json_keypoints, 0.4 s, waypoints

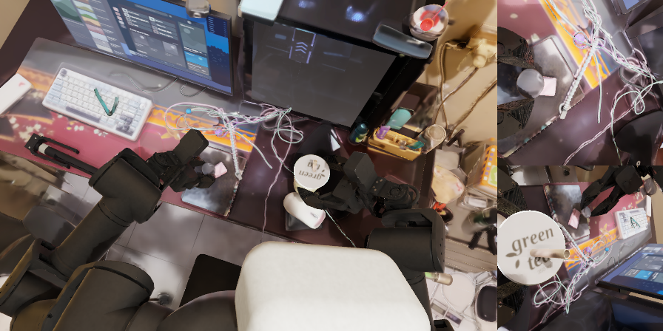R 399 5 168, 25 72 -65, 94 -34 -1, 80. L 365 265 67, 42 -30 -85, -57 -82 0, 41. Camera 104 65 1052, 30 9 -95, 30 -95 0
{"right": {"points": [368.8, -80.9, 246.3, 352.5, 21.9, 168.6, 446.2, -12.0, 167.9]}, "left": {"points": [313.9, 301.6, 169.1, 347.2, 240.3, 66.7, 382.4, 290.5, 66.5]}}

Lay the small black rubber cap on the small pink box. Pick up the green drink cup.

{"right": {"points": [369.1, -80.0, 247.8, 356.7, 22.1, 170.0, 444.9, -10.9, 169.7]}, "left": {"points": [313.5, 299.6, 169.4, 348.3, 241.2, 66.7, 380.1, 286.4, 66.7]}}
